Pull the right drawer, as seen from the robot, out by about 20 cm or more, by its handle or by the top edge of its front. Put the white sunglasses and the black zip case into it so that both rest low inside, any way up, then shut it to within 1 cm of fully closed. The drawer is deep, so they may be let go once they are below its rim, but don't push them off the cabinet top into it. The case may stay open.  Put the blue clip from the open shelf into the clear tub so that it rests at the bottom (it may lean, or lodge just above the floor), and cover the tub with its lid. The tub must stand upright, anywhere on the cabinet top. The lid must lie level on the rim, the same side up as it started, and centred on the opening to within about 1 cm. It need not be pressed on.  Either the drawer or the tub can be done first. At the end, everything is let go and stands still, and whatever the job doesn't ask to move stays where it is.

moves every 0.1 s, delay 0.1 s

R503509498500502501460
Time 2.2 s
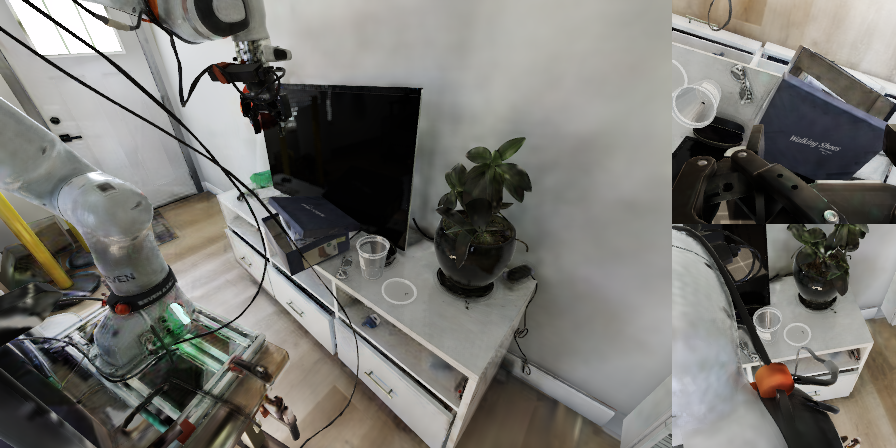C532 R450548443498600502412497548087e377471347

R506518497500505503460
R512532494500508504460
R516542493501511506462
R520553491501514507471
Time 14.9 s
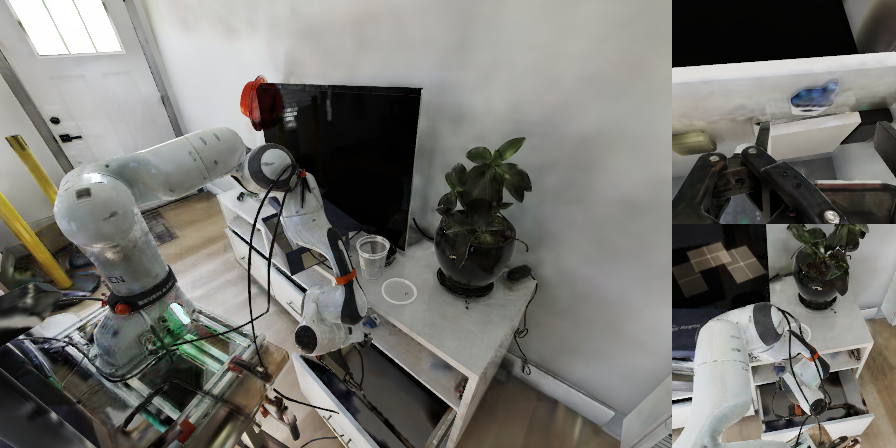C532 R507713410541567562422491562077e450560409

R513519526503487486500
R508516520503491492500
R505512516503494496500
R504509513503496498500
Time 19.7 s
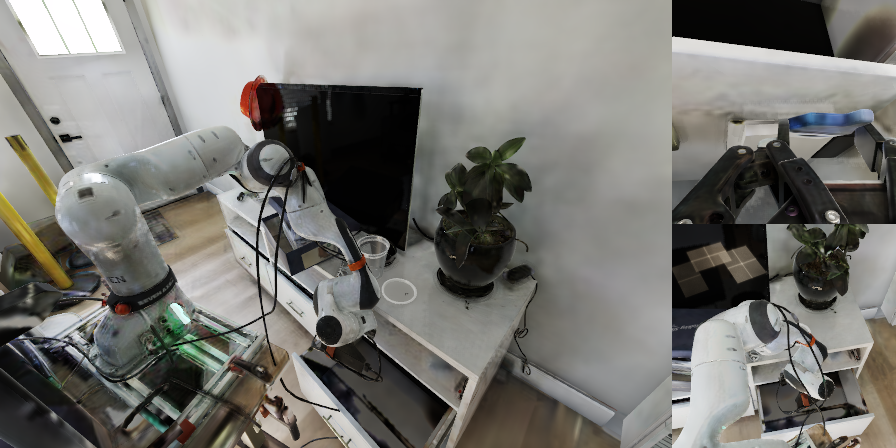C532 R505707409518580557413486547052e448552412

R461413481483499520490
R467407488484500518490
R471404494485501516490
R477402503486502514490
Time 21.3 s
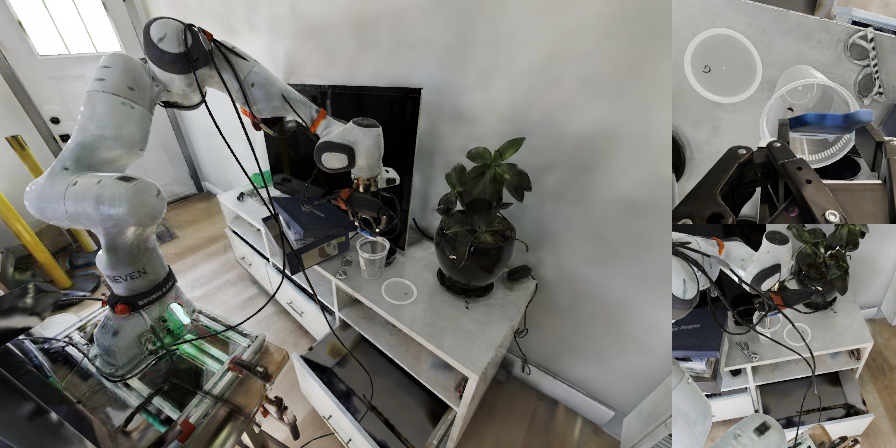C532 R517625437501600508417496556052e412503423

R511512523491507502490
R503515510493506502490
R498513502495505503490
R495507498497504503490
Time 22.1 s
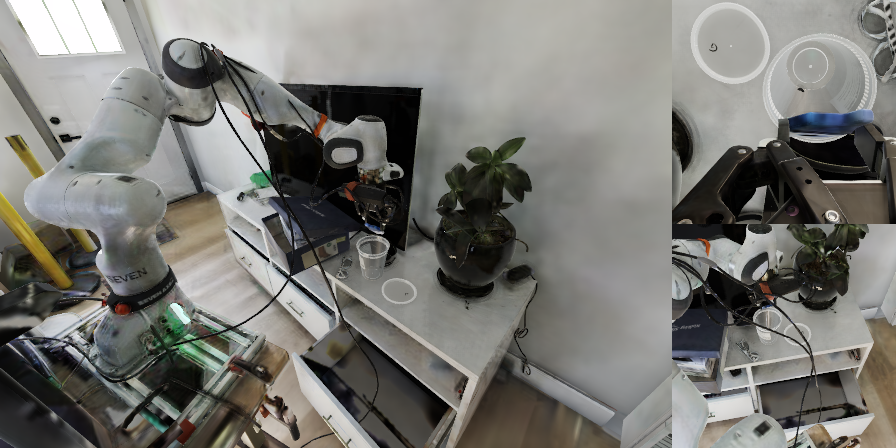C532 R522628443502600500419501559052e413511428

R493497499500503502490
R495497499
R496497499
R497497500
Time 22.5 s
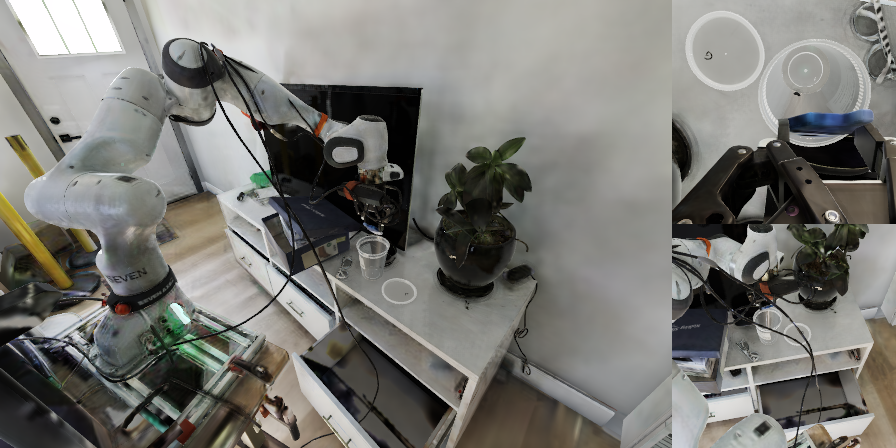C532 R521628442500600500421500561052e413511428

R497498501
R497498501
R497499500
R497500499
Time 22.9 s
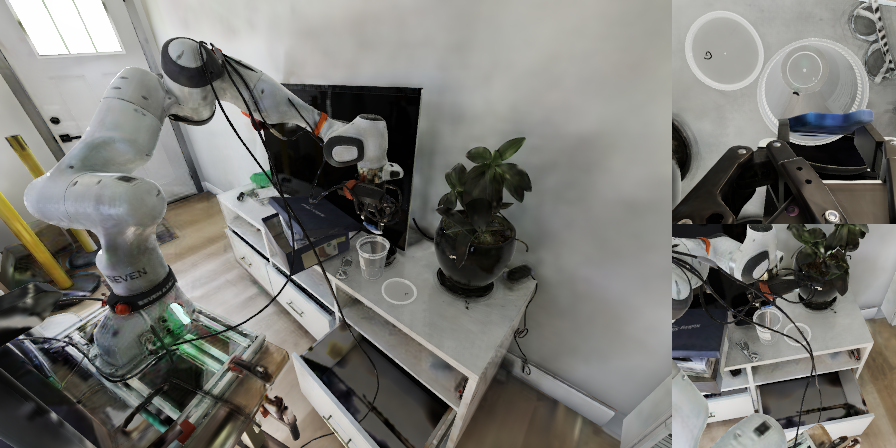C532 R521627443500600500421500561052e413510428

R497501498
R498501498
R499501498
hold
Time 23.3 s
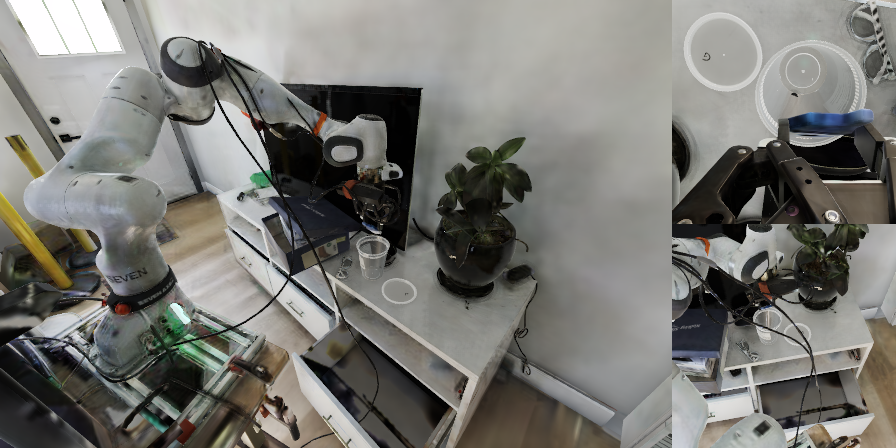C532 R520628443500600500421500561052e413510428

hold
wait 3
R501506500
R501512500
R501524499
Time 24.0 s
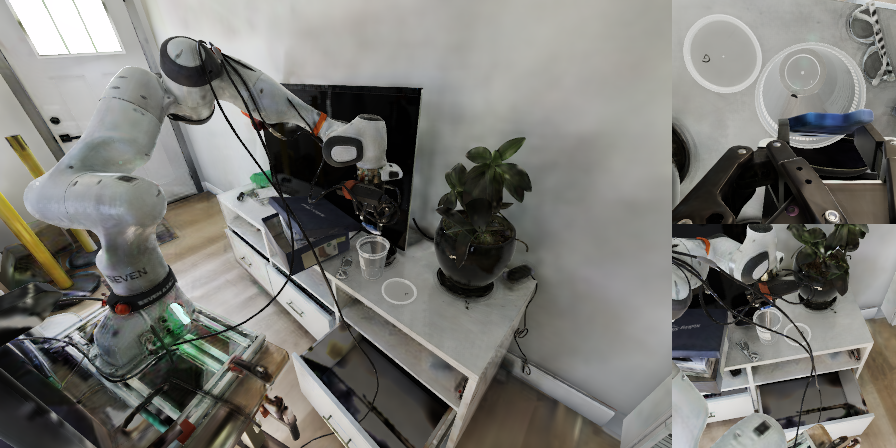C532 R520628442499600500421499562052e413510428

R502536499
R504549500
R507559499
R510562498
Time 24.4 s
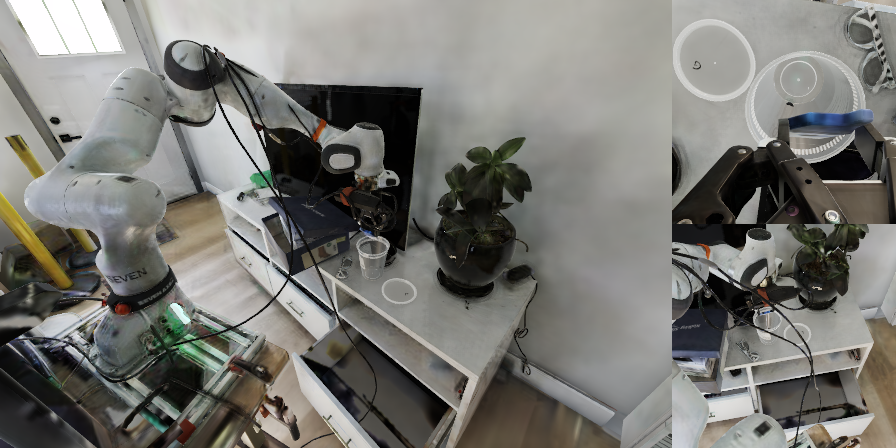C532 R517637442499600500421499562052e414513429

R512562499
R514553501e524535504
R515544503e522531502
R514531504
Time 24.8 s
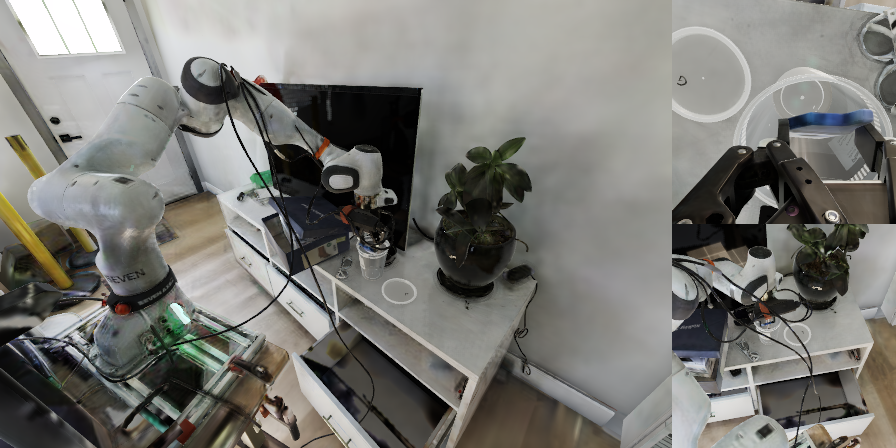C532 R517651441499600498421500562052e417520431

R514522504
R513515504
R512512504
R511512504502499499514
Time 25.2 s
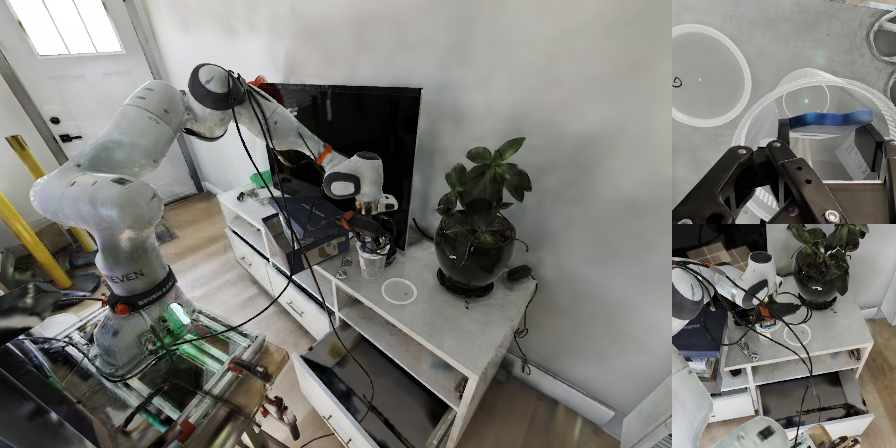C532 R518653441499600498421500562052e419523431

R510512503502499499509
R509512501501499499509
R506509500
R504493500
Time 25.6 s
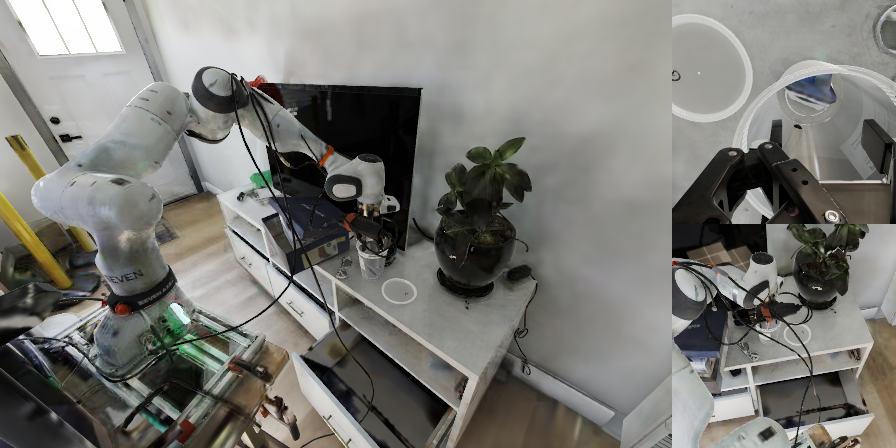C532 R520656442500600500421500561061e421524431

R501477501
R499460501
R496447500
R490442499
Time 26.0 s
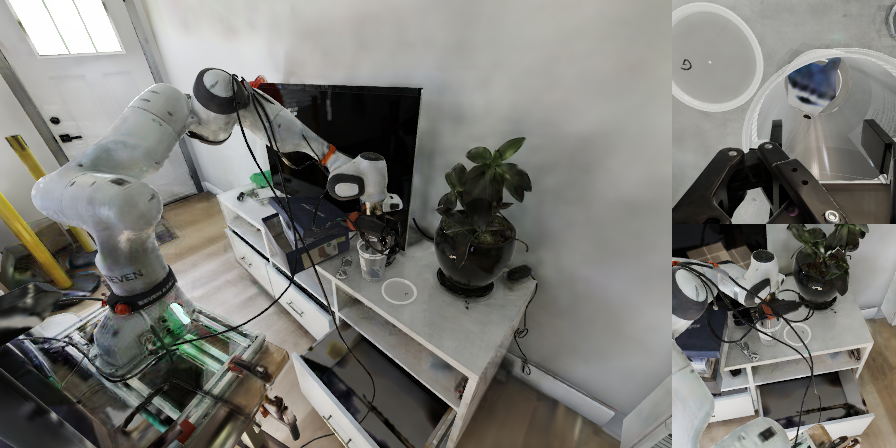C532 R524651443503600500420502560061e421523431

R485442498500501504500
R482454486500494505478e489457483
R481465474499486506478e495459479
R483480460499475506482
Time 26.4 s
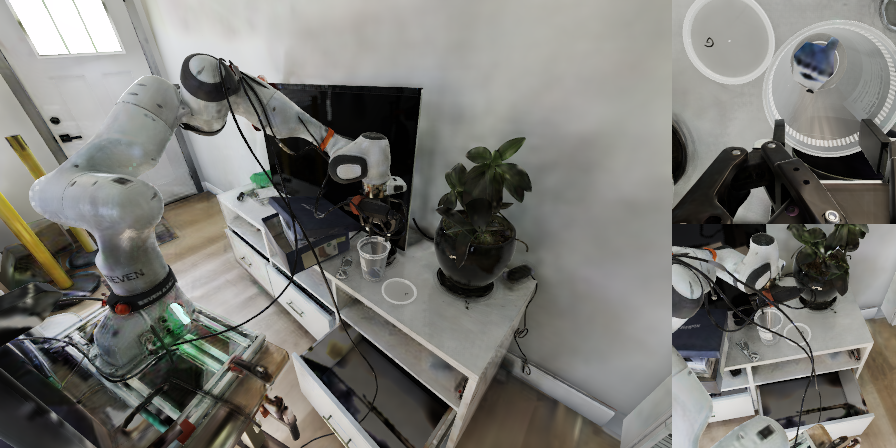C532 R526638442503600500417503555048e420517428

R485491451499468506491
R488505447500462506500
R490514448501458506500
R493527454501457504500
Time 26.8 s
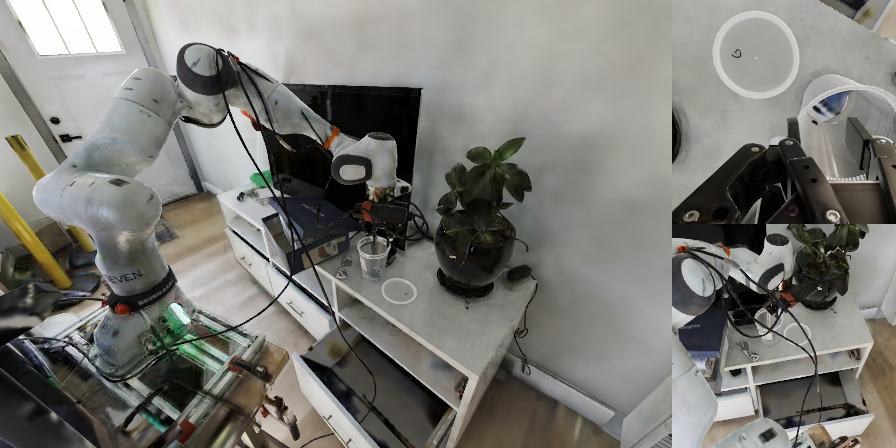C532 R527639427500600499402500522039e424513423

R495535460500457502500
R495540469500460501500
R496544475500463500500e527510482
R496540483500470500500e523512485
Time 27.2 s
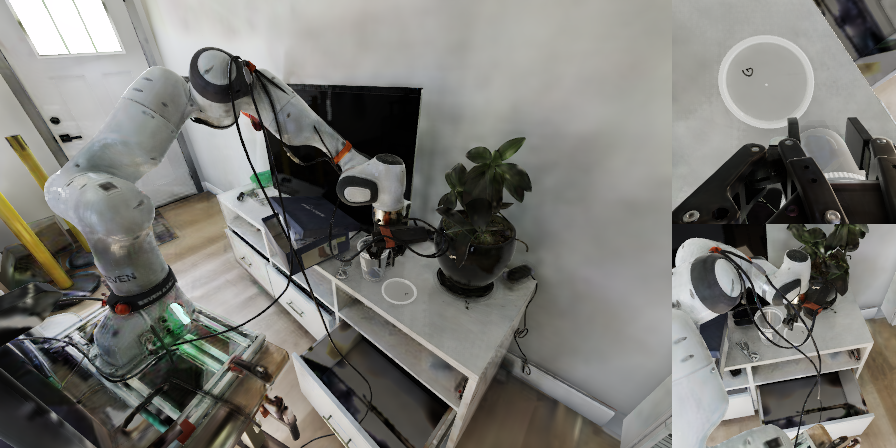C532 R528652416499600500402499481039e433516418

R498535489500477499500
R499520495499486500500
R499508500499492500500
R499500502499495500500
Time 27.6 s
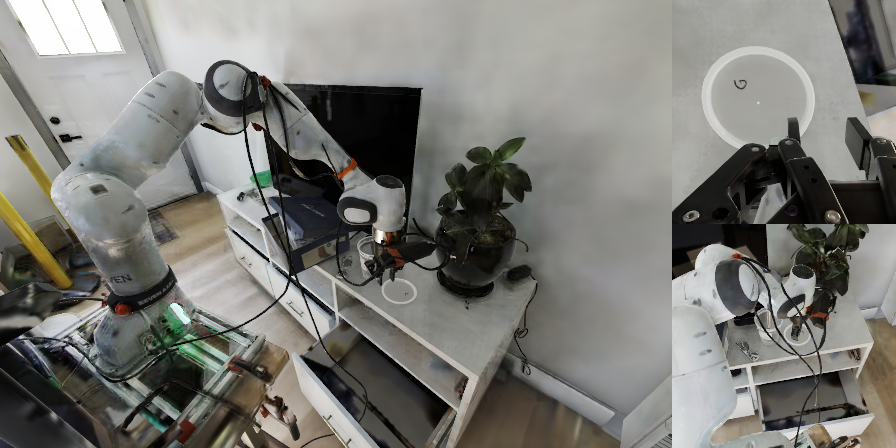C532 R528661412500600500407500464039e438519415

R498496503499497500500
R497496501
R496496500
R495497500
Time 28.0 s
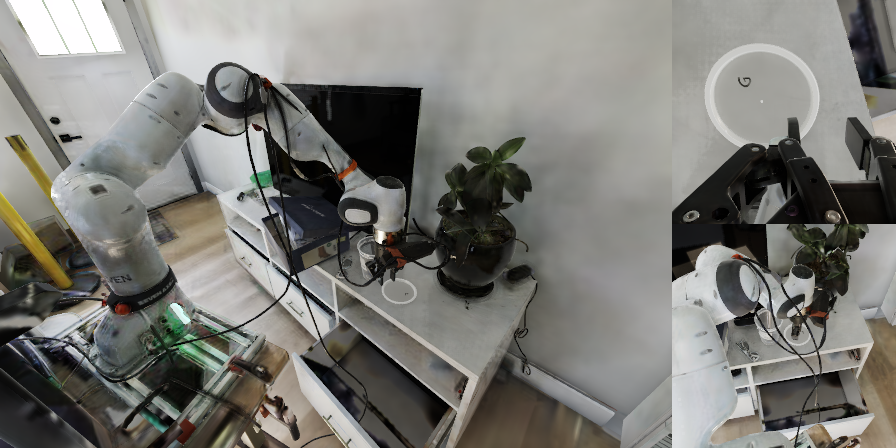C532 R529661413500600500407500462039e439520415

R495497500
R495497501
R496496501
R496496501
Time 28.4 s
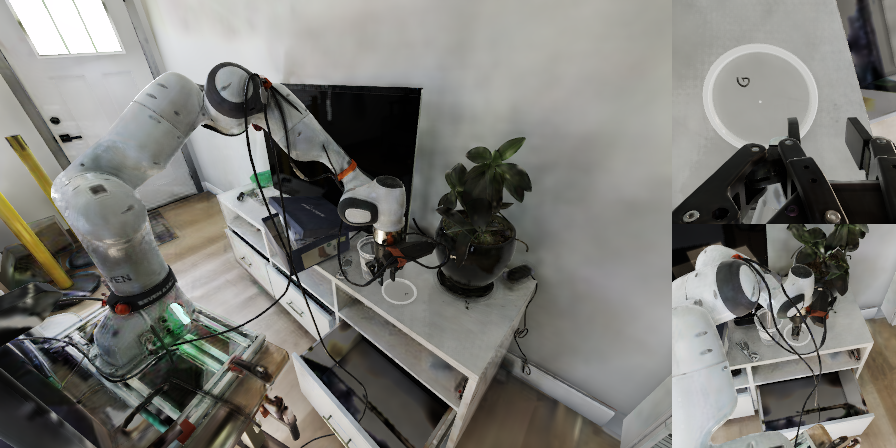C532 R528661413500600499408500461039e438520415

R496497500
R496497499
R496498498
R498499499
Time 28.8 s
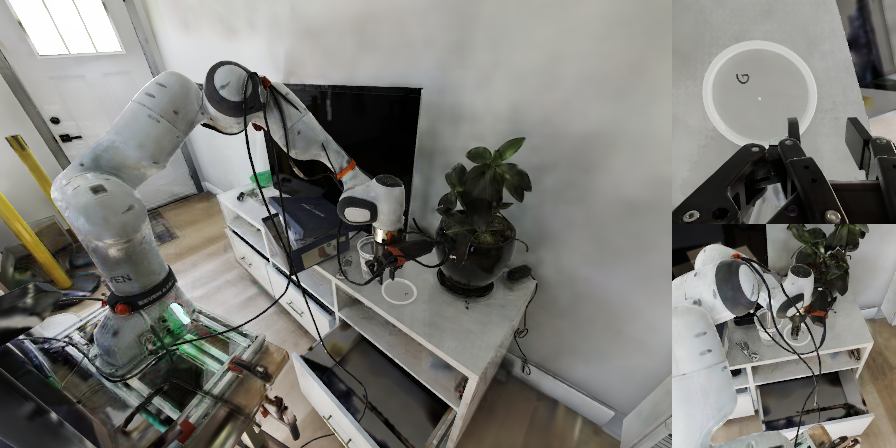C532 R528661413500600500408500461039e438519415

hold
hold
hold
hold
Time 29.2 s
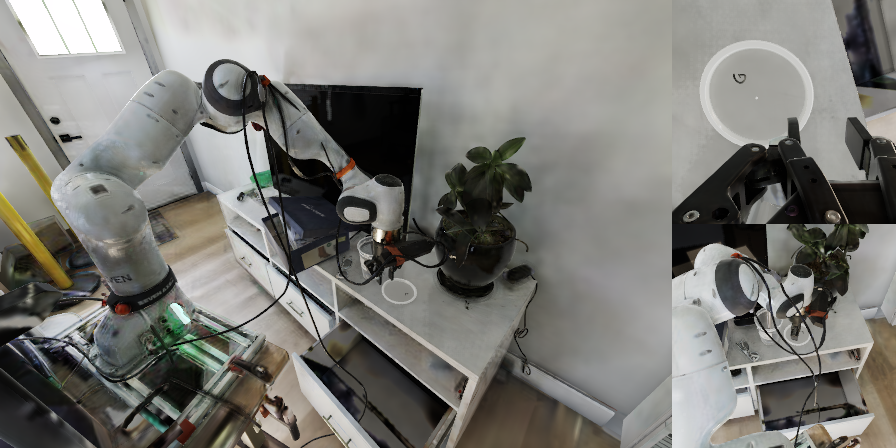C532 R527660413500600500408500462039e438519415

hold
R501506499
R501512499
R503524499
R505535499
R507545500
R510551500
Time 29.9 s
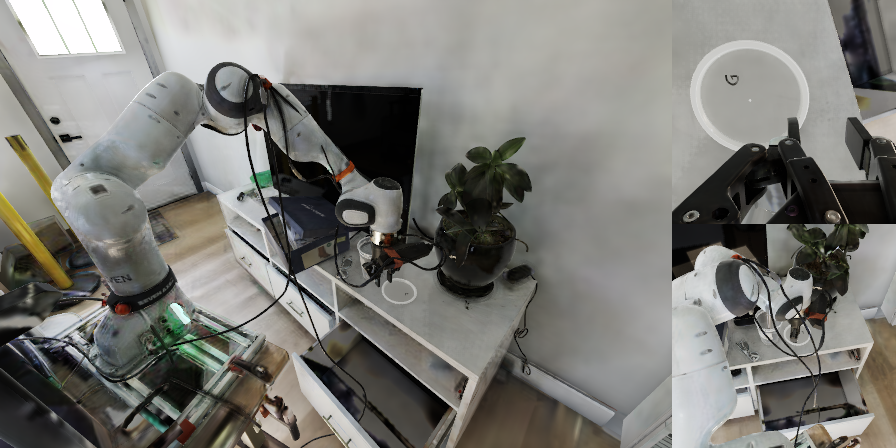C532 R525665413499600498408498461039e439522416

R512547501
R513542502
R513531503
R513522504503500499500
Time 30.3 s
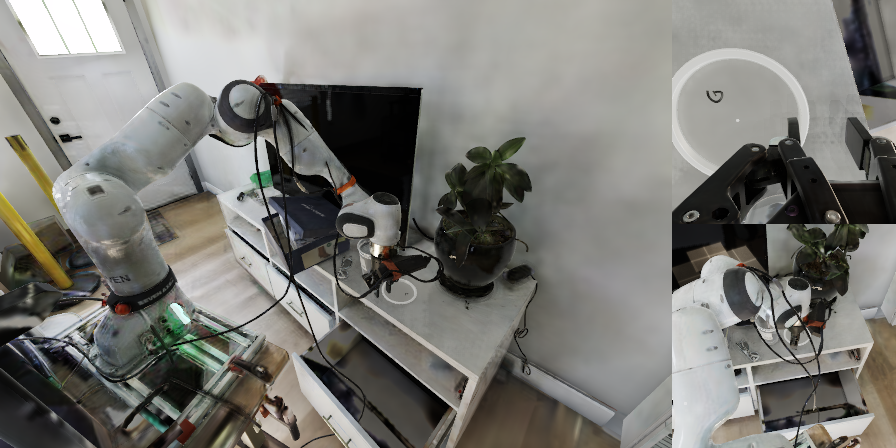C532 R525675412499600497408498462039e442528416

R513515505503500499500
R512511504503500499500
R510510504503500499500
R509510504503500499500
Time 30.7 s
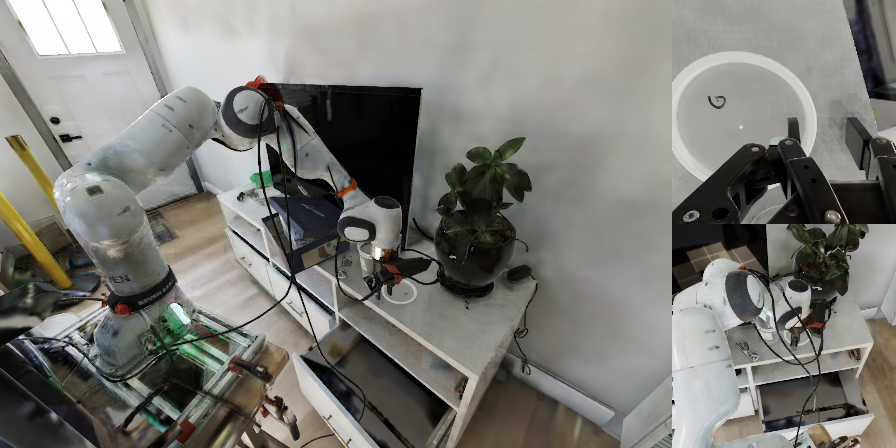C532 R526676412499600497408498462039e443531416

R508510503503500499500
R507510502
R505507500502499500460
R504504500501499500460
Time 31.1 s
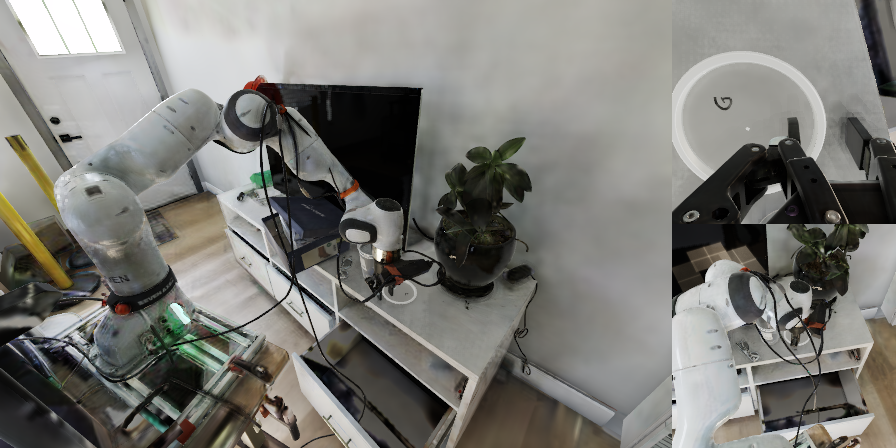C532 R528679413500600500407500462036e444532415

R501491501501499500464
R497482500500500501473
R496473498500502501483
R497464495500504501489
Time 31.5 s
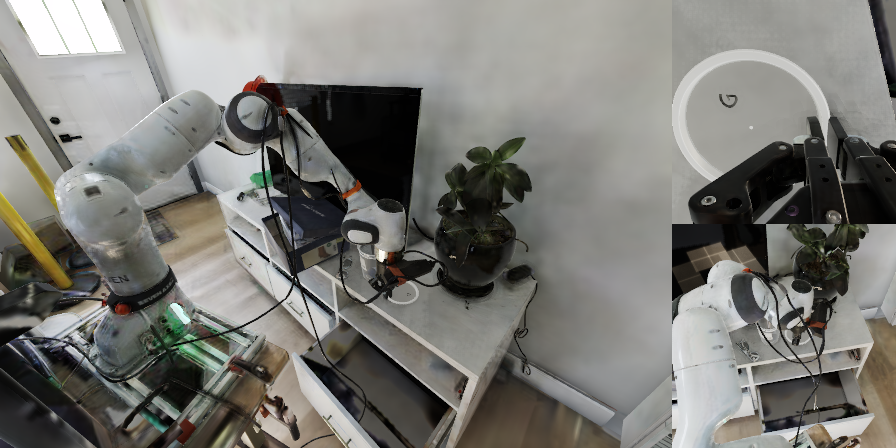C532 R530678413501600500408501462010e444532414

R496448492501509501490e488455493
R492435489502513501490e483444491
R485422492503516502490
R478414495503517502490
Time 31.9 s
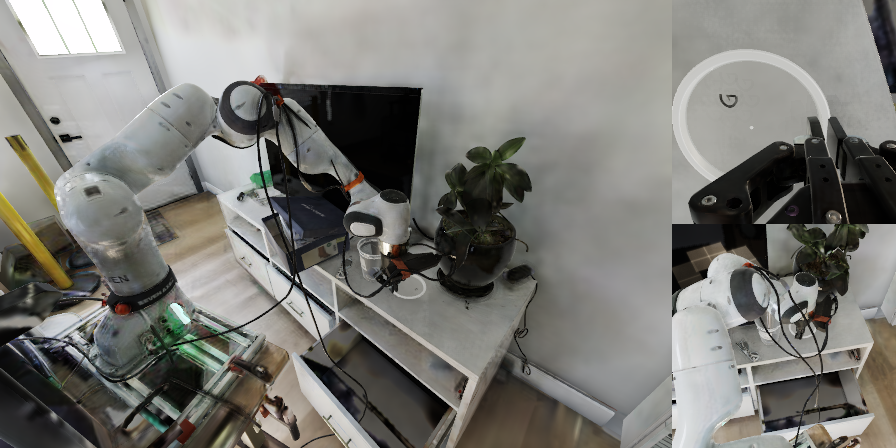C532 R535665411505600502405505470010e442524413

R468414506504517503490
R459418516504516503490
R449431529503514504490
R443443538501513505490
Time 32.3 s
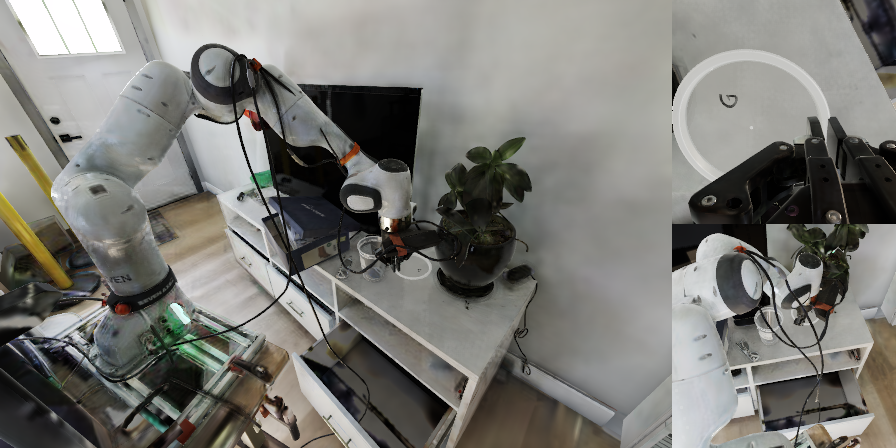C532 R534643415507600506402508485010e434510412

R438461547499510506490
R437474551498509506490e457466503
R439489550496507506490e464477507
R444498546495506506490
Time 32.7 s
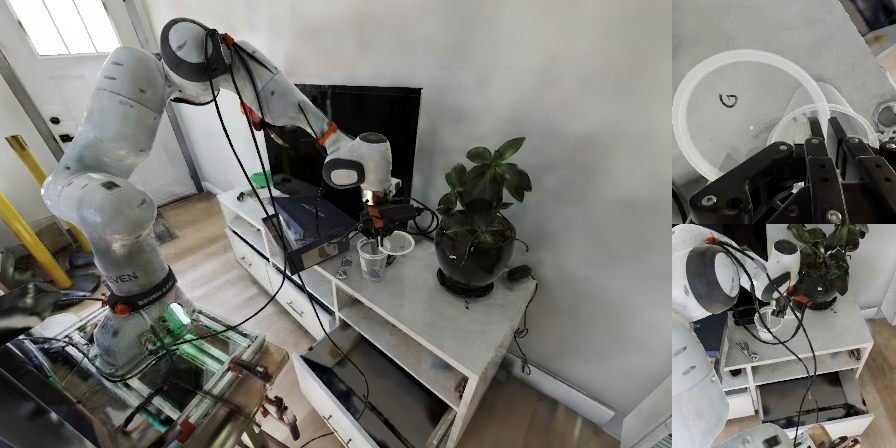C532 R520634432505600506400505492010e423501415

R454504535495504505490
R462508525494504505490
R474506509495503504490
R483503498496503503490
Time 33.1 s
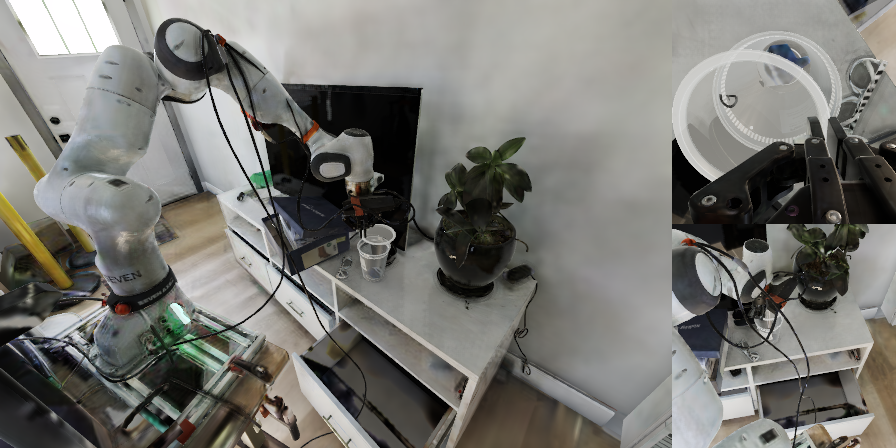C532 R510637444502600503400502493010e418501418

R488500493497503502490
R491497492497502502490
R491497493497502502490
R491497493497502502490
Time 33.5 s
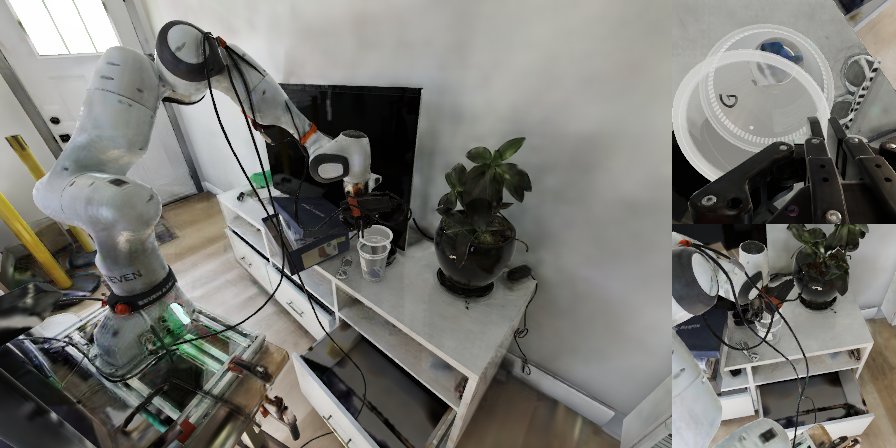C532 R510637444502600502400502494010e417501419

R491497493498502502490
R492496495
R493496497
R494496500
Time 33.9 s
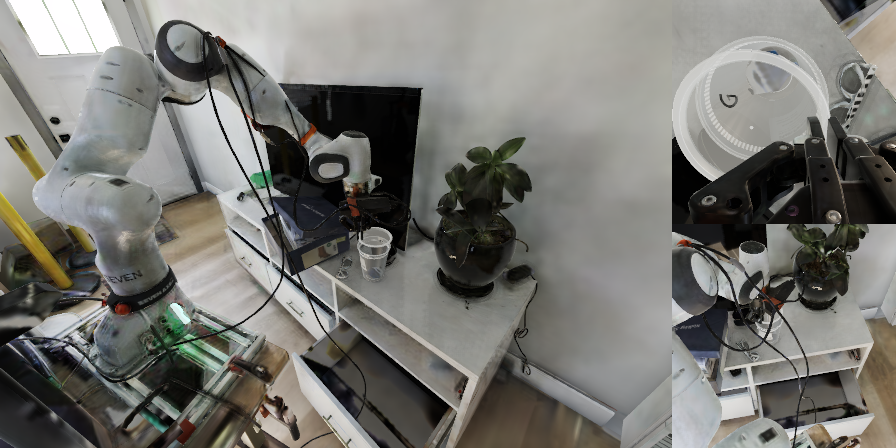C532 R509638442500600500400500496010e417501419

R495496501
R497497501
R499498500
hold
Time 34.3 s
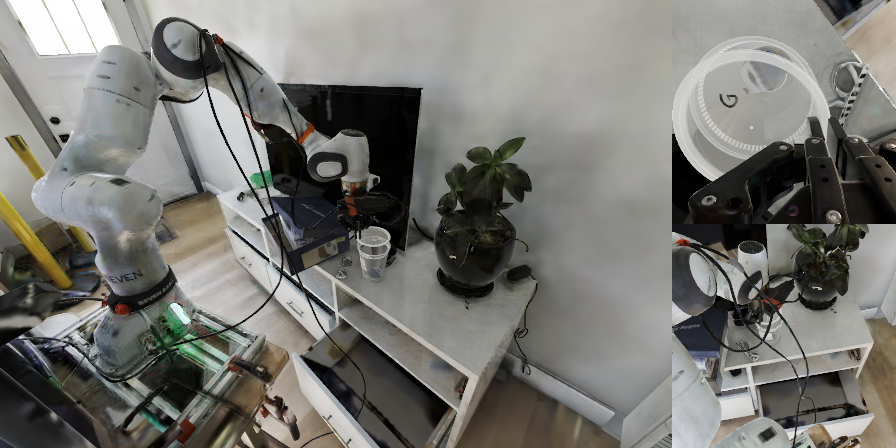C532 R507637443500600500400500496010e416500418

hold
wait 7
R502508498
R502516495
R503523495
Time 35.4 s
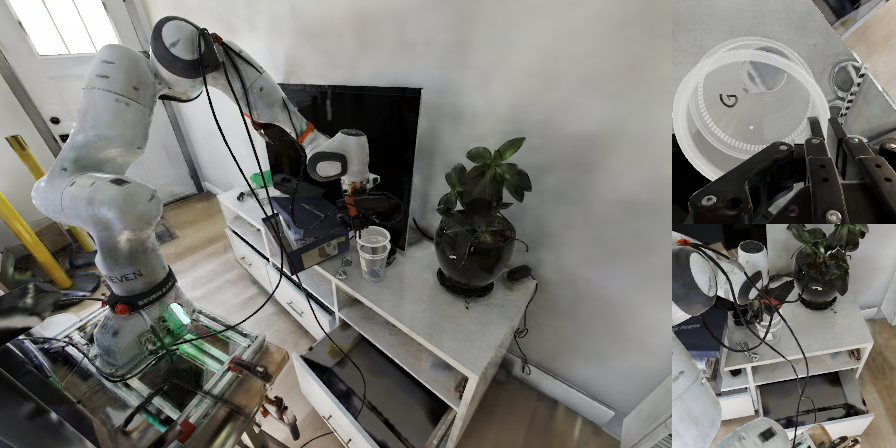C532 R507637442499600500400499496010e416500418

R504529496
R505526498
R507520501
R508513504
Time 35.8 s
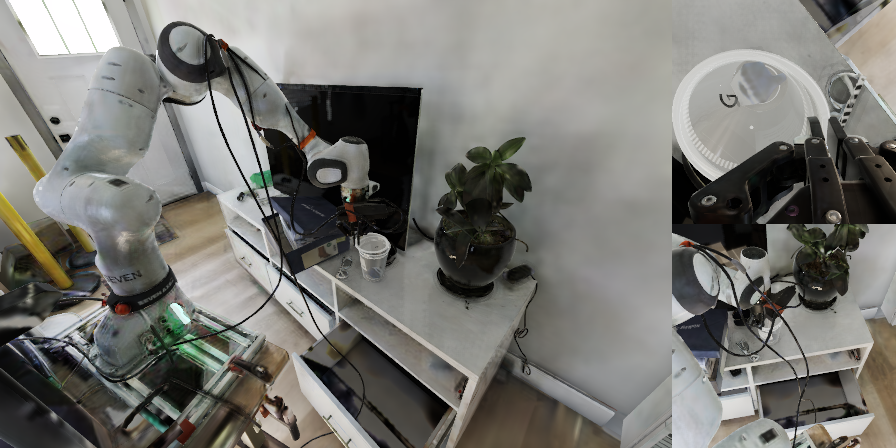C532 R506643439498600498400498496010e418502419

R509508505
R510506506502500498490
R510506506502500498490
R509506504
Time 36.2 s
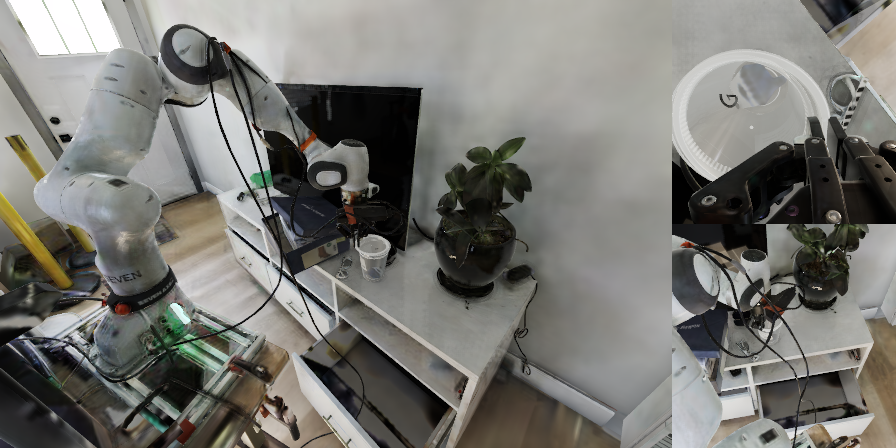C532 R506643440499600499400499496010e418503420

R506506502
R503504501
R501502501
hold
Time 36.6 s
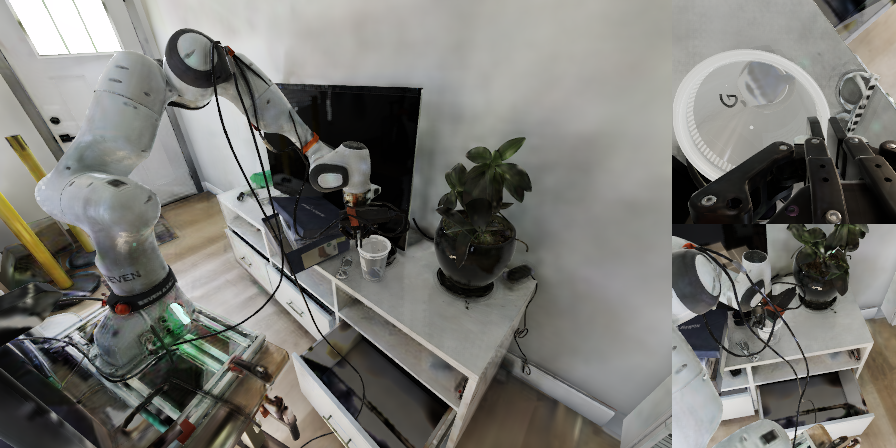C532 R508645441500600500400500496010e419504420

hold
hold
hold
R499500499500500500518
R499500499500500500518
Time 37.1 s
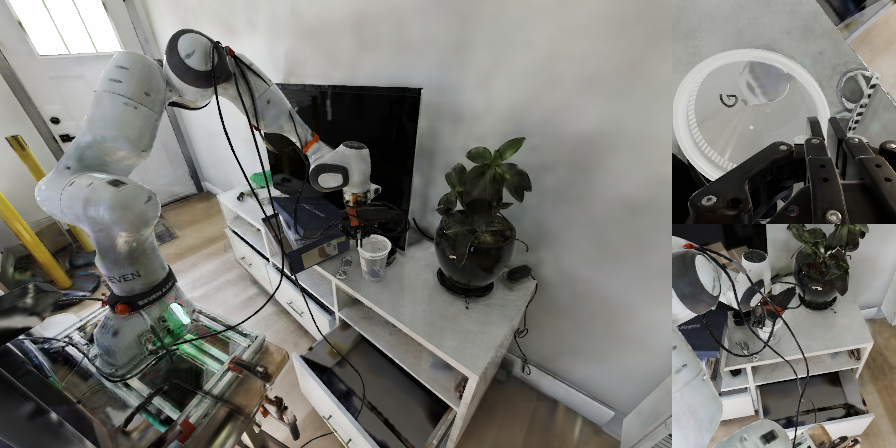C532 R508645441500600500400500496010e419504420

R499500499500500500517
R499500500500500500508
R499489500
R500478500
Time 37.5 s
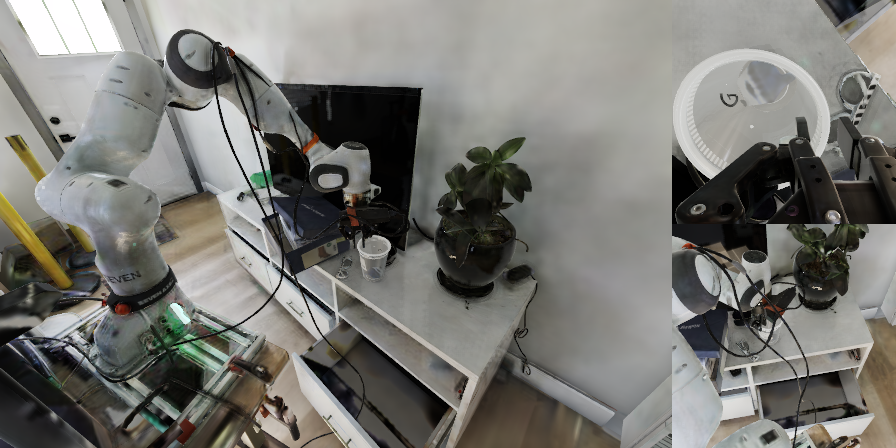C532 R508645441500600500400500496027e419504420

R499468500
R498458500
R488461498504501501534
R479467495509504502534
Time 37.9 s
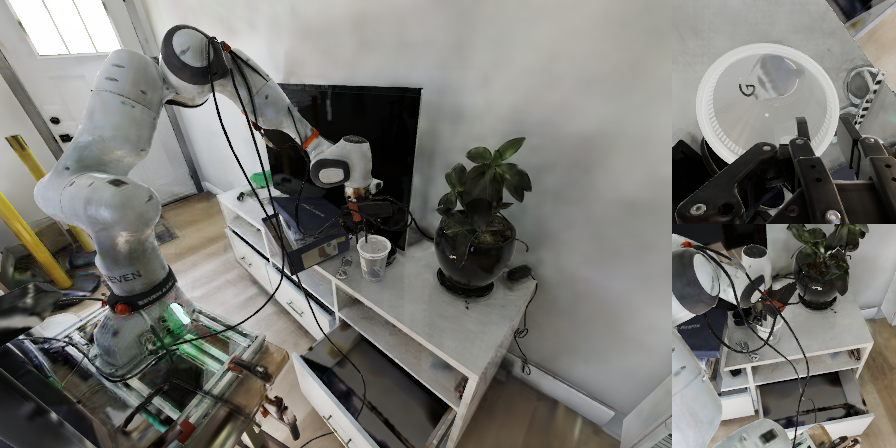C532 R511638442503600502400503495030e418501418

R467479490514507503531
R462488488519509502522
R459497488522510502513
R457503488523511501500
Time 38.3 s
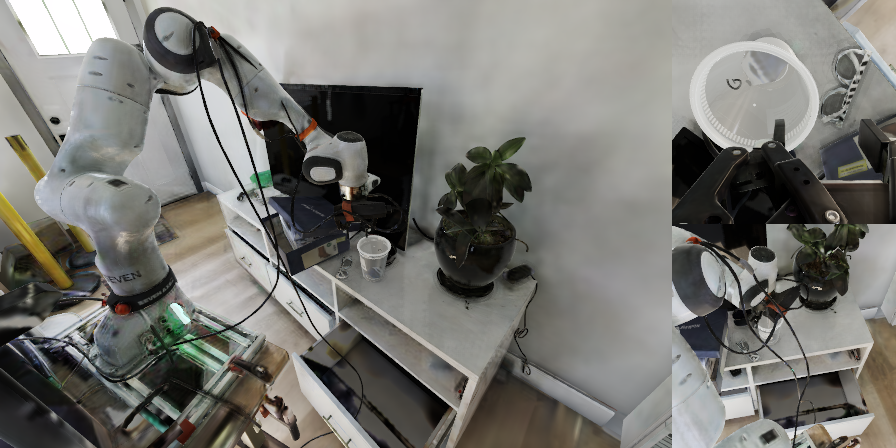C532 R505636440502599517400501505062e418495412

R459510490522511500500
R461514492520511500500
R466521495519511499500
R471526497518511498500
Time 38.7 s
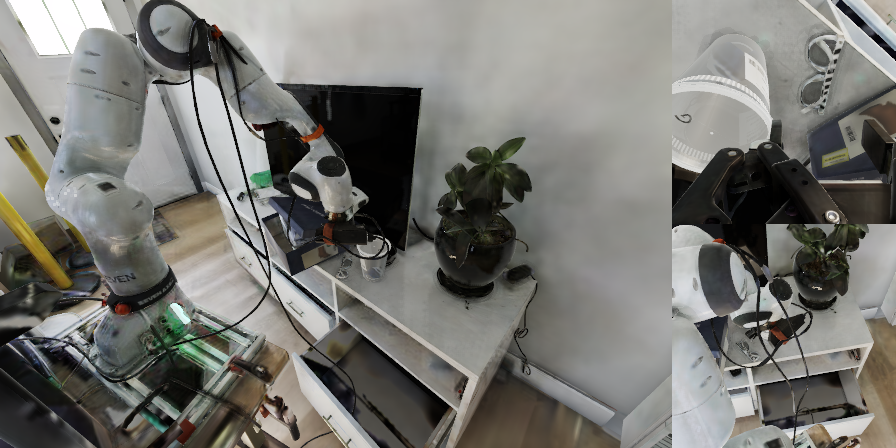C532 R494643438505592538402498518062e422493406

R478530500516510497500
R483534503515510496500
R490534508512507496500
R495532510510506495500
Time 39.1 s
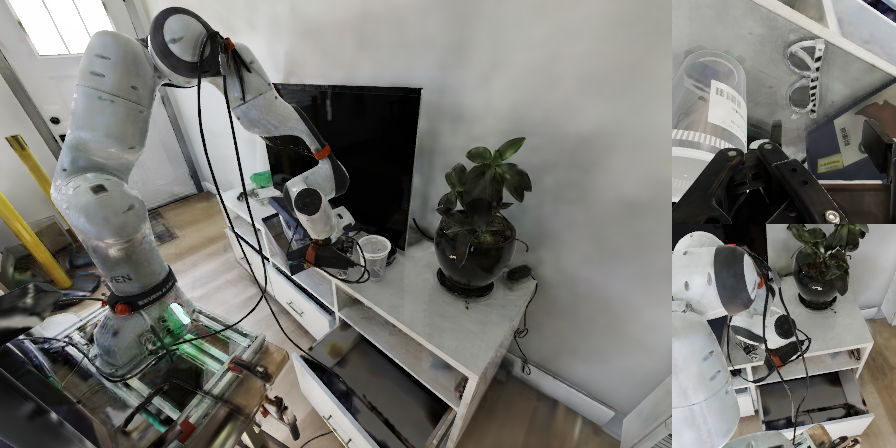C532 R488653438515585550405499530062e426496406

R499521509506503497500
R503511508504501497500
R505502507503499498500
R506497507503499498500
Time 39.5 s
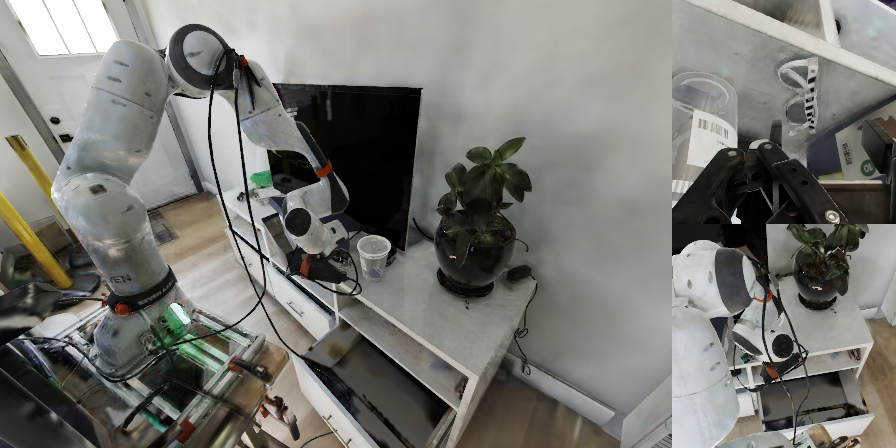C532 R487659438518583552406500533062e429501409

R504496506503499499500
R503496505
R502497503
R502498501
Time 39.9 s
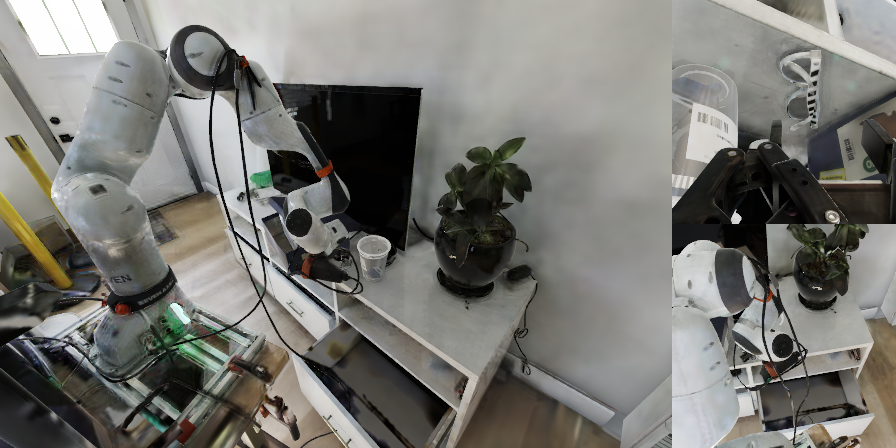C532 R488658440518582554405500533062e429501409

R501498500
hold
hold
hold
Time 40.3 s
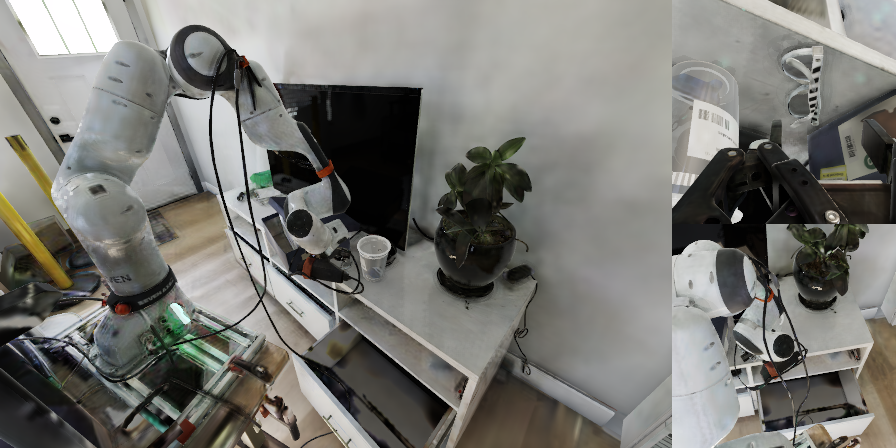C532 R488658440518582555405500533062e429501410

hold
R500505503
R502510506
R505522512
R507534517e504534529
R508543521e503543536
R508549524
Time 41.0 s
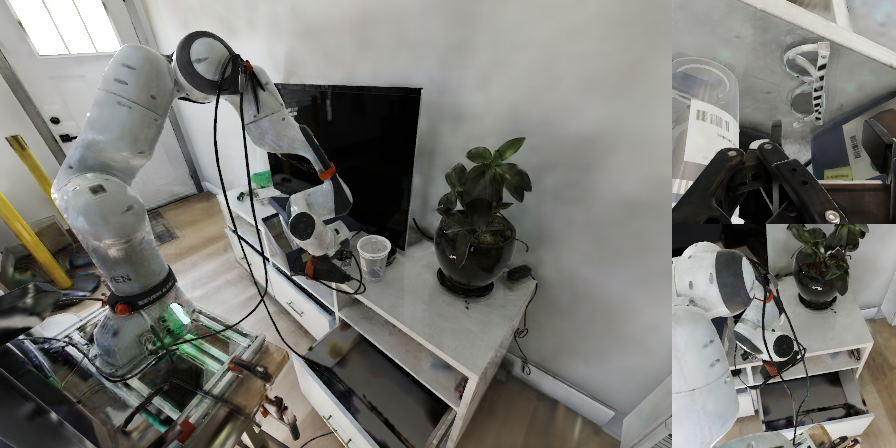C532 R490662444519580556405500532062e430506413

R507546522
R507539520
R506528513e494531525
R505519509e491523521
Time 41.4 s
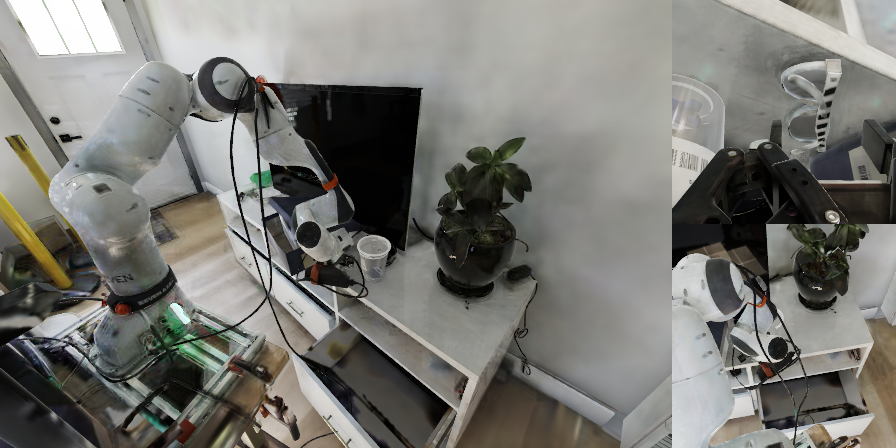C532 R492673449518581556405500531062e431515420

R503511505
R501507503
R500505503
R500504502
